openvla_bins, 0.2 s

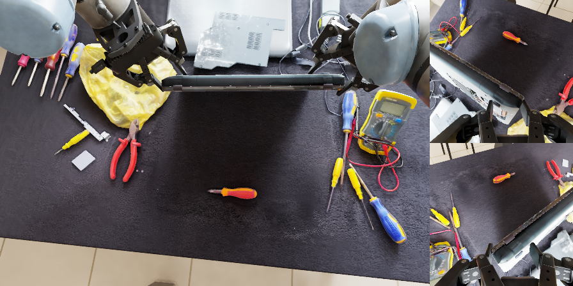R 210 -118 569, -34 41 84, -81 -59 -4, 64. L -84 -125 583, 41 42 81, -83 55 13, 49. Camera 702, -4 -30 -95

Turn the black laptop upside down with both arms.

128 129 128 128 128 128 72 128 129 128 128 129 128 25
